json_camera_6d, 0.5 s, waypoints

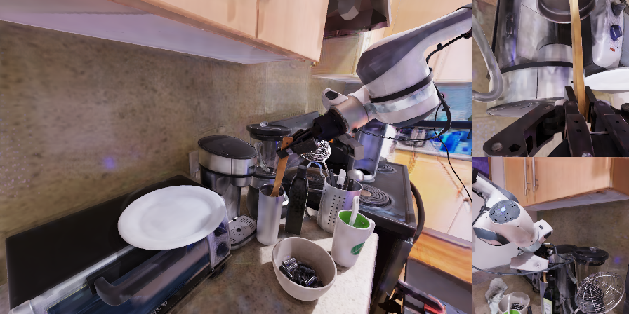R 132 -12 542, -83 51 24, -6 35 -93, 10. Camera 486, 2 -94 -34
{"arm": {"position": [0.132, -0.012, 0.542], "rotation": [0.560, 0.786, 0.262, -0.056, 0.352, -0.934], "gripper": 0.010}}

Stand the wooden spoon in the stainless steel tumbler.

{"arm": {"position": [0.132, 0.001, 0.548], "rotation": [0.570, 0.777, 0.269, -0.064, 0.368, -0.928], "gripper": 0.000}}
